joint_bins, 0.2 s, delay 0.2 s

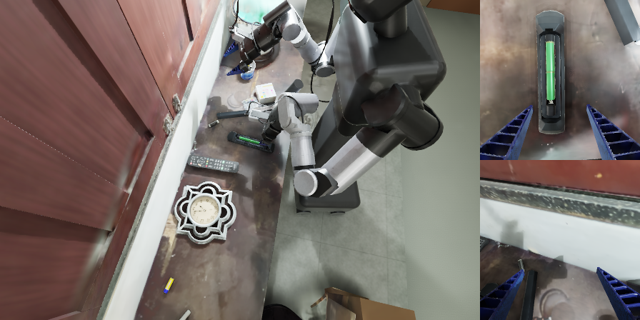R joints -11 -7 -6 -139 -14 86 -92, 446 -212 215, 83 14 -54, 15 -99 -2, 103. L joints -39 31 -56 -127 24 101 28, 290 43 65, 36 -10 -93, -28 -96 0, 75. Camera 381 541 964, 1 -39 -92, -100 -1 0

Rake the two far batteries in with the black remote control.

128 128 128 128 128 128 128 255 148 144 111 116 101 111 122 183
